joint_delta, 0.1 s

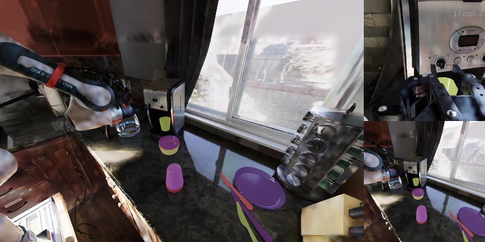R joints -52 -24 74 -144 -159 144 8, 586 170 238, 99 7 -14, 7 -100 -1, 30. Camera 218 -415 504, 67 57 -48, 65 -76 0

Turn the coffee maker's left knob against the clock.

R482508516510514488479501
